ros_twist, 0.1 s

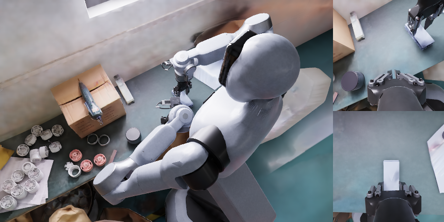R 366 -209 80, 1 -9 -100, -27 -96 8, 49. L 318 -30 104, 41 -20 -89, -64 -76 -13, 9. Camera -123 473 1311, 34 -39 -86, -75 -66 0

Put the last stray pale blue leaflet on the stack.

right_twist: {linear: {x: -0.009, y: -0.008, z: -0.021}, angular: {x: 0.00, y: 0.00, z: 0.00}}
right_gripper: {position: 0.038}
left_twist: {linear: {x: 0.005, y: -0.075, z: 0.000}, angular: {x: 0.03, y: -0.02, z: -0.08}}
left_gripper: {position: 0.000}
